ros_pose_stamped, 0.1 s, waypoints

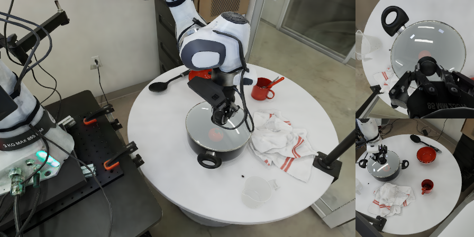R 526 -148 150, -1 -3 -100, 0 100 -3, 46. Camera 141 -474 690, 36 56 -75, 82 -56 -3
pose: {position: {x: 0.5262, y: -0.1482, z: 0.1495}, orientation: {x: -0.001, y: -1.000, z: 0.017, w: 0.004}}
gripper: {position: 0.0462}

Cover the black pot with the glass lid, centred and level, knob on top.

pose: {position: {x: 0.5298, y: -0.1490, z: 0.1469}, orientation: {x: 0.000, y: -1.000, z: 0.014, w: 0.005}}
gripper: {position: 0.0052}
